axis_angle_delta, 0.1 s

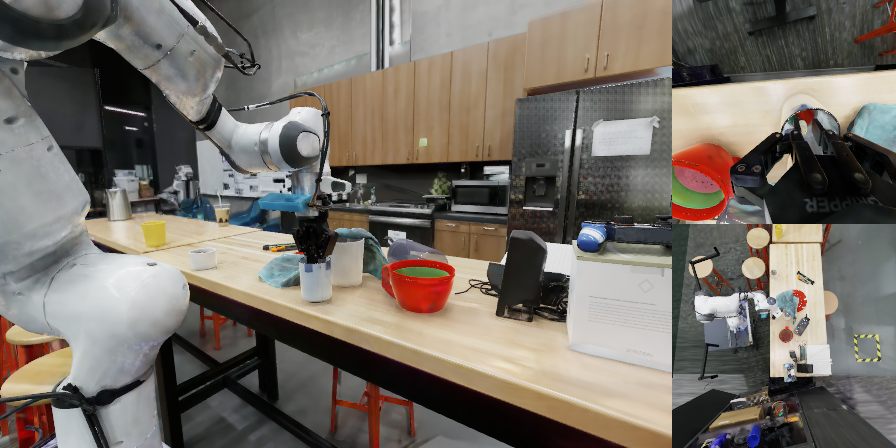R 408 -65 77, 0 0 -100, 25 97 0, 24. Camera -186 -469 288, 85 50 -16, 50 -87 -4

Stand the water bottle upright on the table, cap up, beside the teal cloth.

position: 0.1 0.1 0.3; rotation: 0.45 -0.15 0.88 0.5; gripper: 2.3
